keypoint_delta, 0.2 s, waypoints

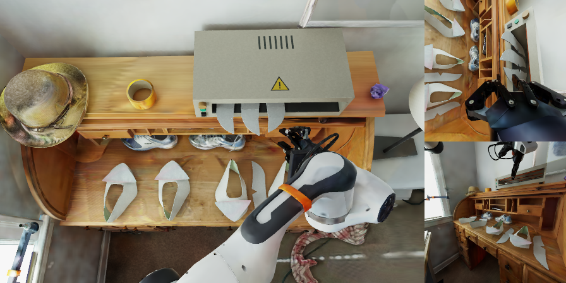R 192 812 307, -44 59 67, 1 -75 66, 40. Camera 1435, -2 94 34, 100 2 0

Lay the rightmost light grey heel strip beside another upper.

R484531496505467542504460516
